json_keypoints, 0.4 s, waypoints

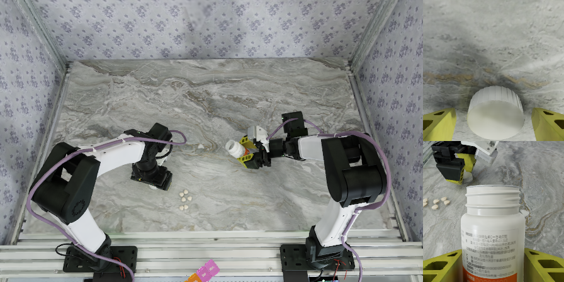R 299 -102 85, 6 94 -35, 100 -7 -1, 42. L 231 176 14, -2 2 -100, -33 -94 -1, 59. Camera -164 -15 963, 50 0 -87, -1 -100 -1
{"right": {"points": [291.7, -214.2, 126.6, 267.7, -99.9, 85.0, 329.7, -104.1, 84.2]}, "left": {"points": [233.6, 173.5, 134.0, 217.8, 138.2, 13.7, 244.1, 213.0, 14.4]}}

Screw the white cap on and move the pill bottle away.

{"right": {"points": [291.6, -213.9, 126.5, 288.7, -101.1, 84.5, 308.6, -102.5, 84.2]}, "left": {"points": [234.4, 172.1, 134.7, 219.9, 136.2, 14.5, 246.5, 209.9, 14.8]}}
